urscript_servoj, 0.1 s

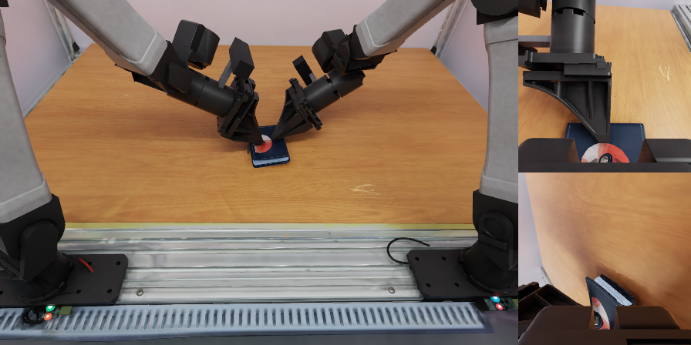R joints 23 120 68 -16 -51 29, 292 -27 31, -9 81 -58, 3 -58 -81, 0. L joints -31 105 48 12 44 33, 287 14 32, 8 -86 -51, -99 -11 2, 16. Camera -196 31 425, 70 -3 -71, -3 -100 2
servoj([0.3938, 2.0996, 1.1943, -0.2871, -0.8939, 0.4981]) # right
rq_move(255) # right
servoj([-0.5473, 1.8252, 0.8321, 0.2139, 0.7627, 0.5689]) # left
rq_move(199) # left

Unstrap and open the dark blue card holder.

servoj([0.3960, 2.1104, 1.1892, -0.2941, -0.8552, 0.4882]) # right
servoj([-0.5345, 1.7878, 0.8299, 0.1943, 0.7969, 0.5784]) # left
rq_move(255) # left
